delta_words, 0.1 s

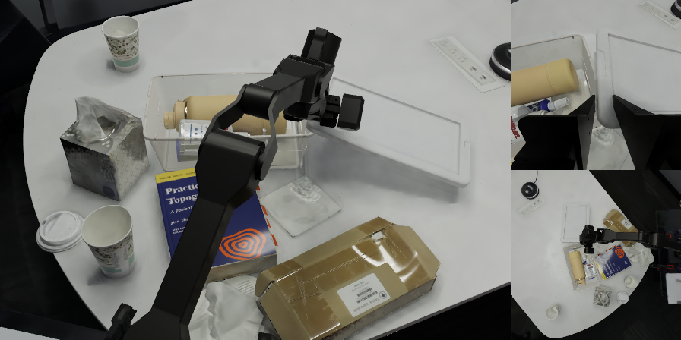R 112 785 879, 15 80 58, 97 -1 -25, 22. Camera 922, 0 73 68, 100 0 0

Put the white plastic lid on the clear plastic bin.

R right 1 up 17 away 1 tipright 6 close 11
